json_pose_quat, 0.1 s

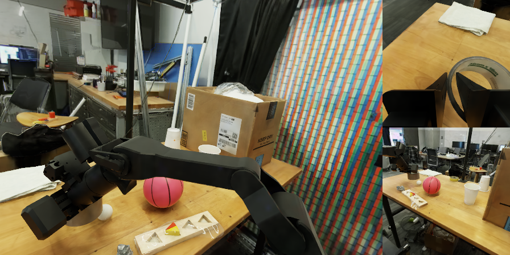R 551 296 87, 64 34 -69, 47 -88 0, 11. Camera 109 368 412, 68 -67 -29, -67 -73 11
{"arm": {"position": [0.551, 0.296, 0.087], "rotation": [0.094, -0.892, -0.222, -0.383], "gripper": 0.011}}

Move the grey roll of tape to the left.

{"arm": {"position": [0.539, 0.353, 0.072], "rotation": [0.114, -0.880, -0.259, -0.382], "gripper": 0.005}}
